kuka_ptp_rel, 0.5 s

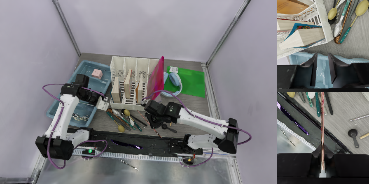R joints 67 70 60 -59 1 28, 83 -78 155, 15 33 -93, 63 -76 -16, 5. L joints -2 60 62 -75 38 108, 203 220 211, 19 -63 -76, -84 28 -45, 26. Camera -185 -2 978, 51 2 -86, 7 -100 2

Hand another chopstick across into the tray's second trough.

R: PTP_REL {A1 -1.62, A2 11.54, A3 11.68, A4 0.86, A5 -5.70, A6 -6.40}
R: GRIP(0.0)
L: PTP_REL {A1 -8.69, A2 -8.15, A3 -3.01, A4 1.43, A5 0.98, A6 -2.49}
L: GRIP(32.2)
